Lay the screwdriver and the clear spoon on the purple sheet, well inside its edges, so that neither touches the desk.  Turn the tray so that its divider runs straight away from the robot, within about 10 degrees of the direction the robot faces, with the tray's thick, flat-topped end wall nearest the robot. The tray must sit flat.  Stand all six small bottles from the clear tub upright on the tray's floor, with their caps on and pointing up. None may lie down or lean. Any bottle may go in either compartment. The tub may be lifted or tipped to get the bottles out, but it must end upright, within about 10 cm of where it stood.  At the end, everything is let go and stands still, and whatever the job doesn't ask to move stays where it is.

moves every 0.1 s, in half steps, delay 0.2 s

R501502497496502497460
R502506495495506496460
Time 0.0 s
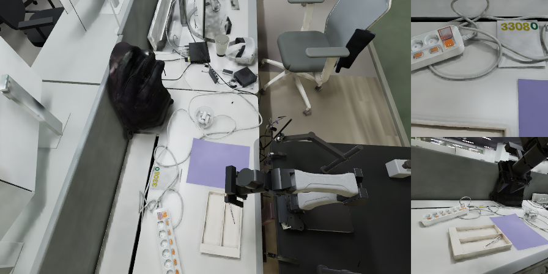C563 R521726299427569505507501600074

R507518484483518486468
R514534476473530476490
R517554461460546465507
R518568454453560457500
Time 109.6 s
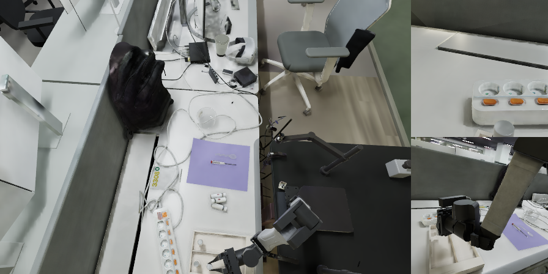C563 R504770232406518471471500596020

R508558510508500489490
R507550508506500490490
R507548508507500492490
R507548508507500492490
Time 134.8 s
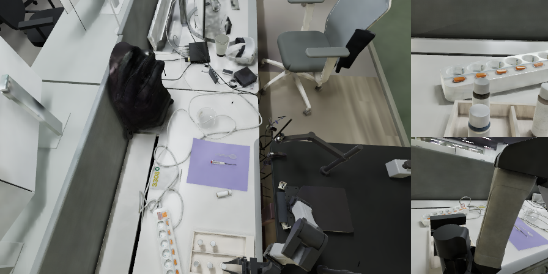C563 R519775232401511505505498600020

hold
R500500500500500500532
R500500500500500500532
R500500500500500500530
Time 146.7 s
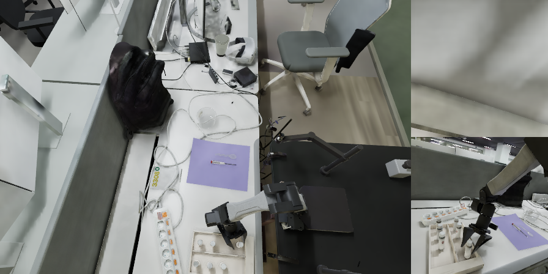C563 R538782253522588459590498544052

R497494499
R496494505
R493492508
R484490525
R479486541
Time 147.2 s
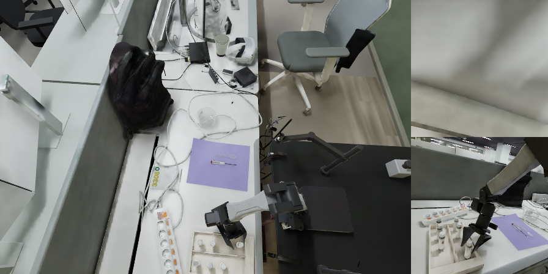C563 R538782253522589459590499545052

R476472555501496502500
R477460561502492503500
R487446542510474517500
R497438524517460530500
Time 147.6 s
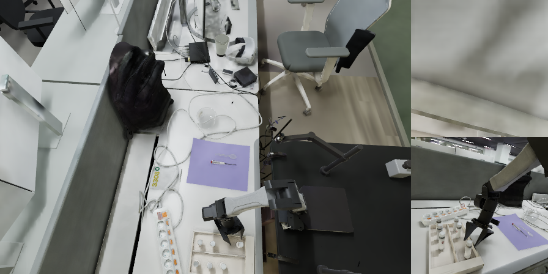C563 R534777258522589459590498544052

R512426505525442545500
R515412490531428560500
R519410480535420567500
R522414486538422568500
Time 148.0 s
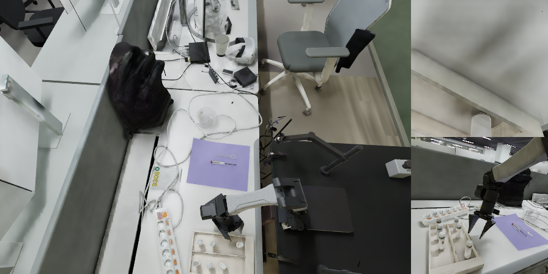C563 R534769260516594471580505560052

R523418492540426567500
R524420494541428569500
R524418494541432573500
R528420496543434572500
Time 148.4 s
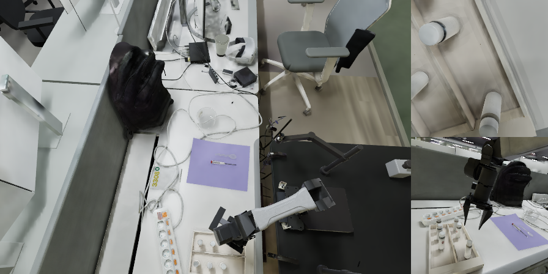C563 R538753253489599488545516588052

R530430501542444568500
R528440505540450564500
R519464514533466548500
R514482524529480532500
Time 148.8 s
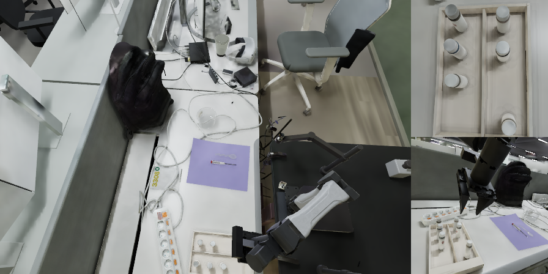C563 R541737246451587491505513599052

R505502529522492515500
R505514525517494506500
R506518519512496500500
R509518516509496500500
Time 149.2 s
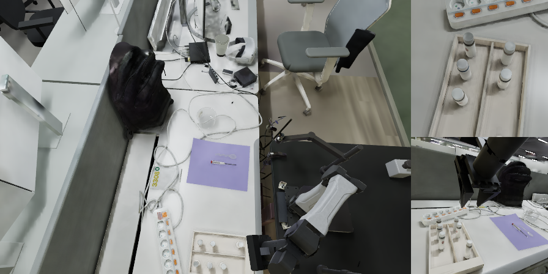C563 R543731246437577493492503600052

R510518515508496498500
R511518512506496499500
R510512510505496497500
R506504506
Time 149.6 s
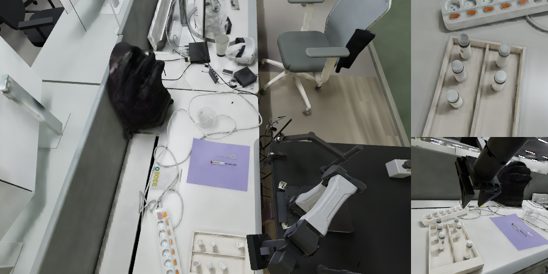C563 R542731247436577494492501600052

hold
hold
hold
hold
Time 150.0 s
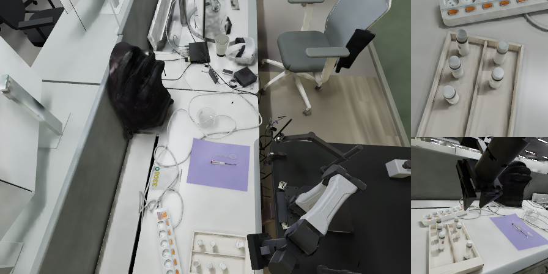C563 R543732248437577495490499600052

hold
hold
hold
hold
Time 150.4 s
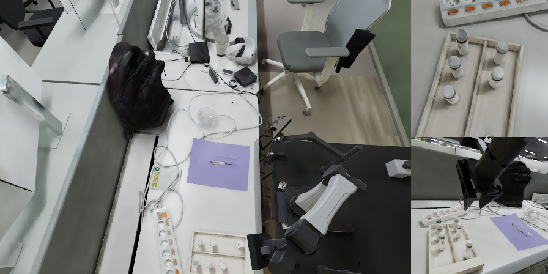C563 R543732248437577495490499600052

hold
hold
hold
hold
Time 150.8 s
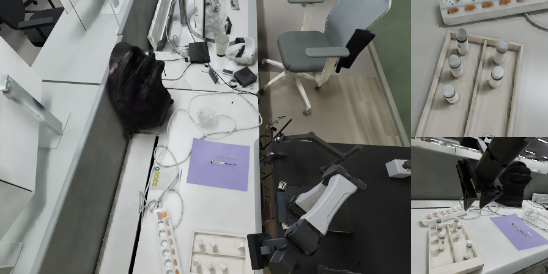C563 R544733248437578495490499599052

hold
hold
hold
hold
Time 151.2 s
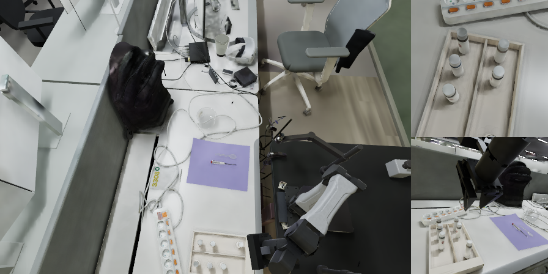C563 R544733248437578494490499599052

done
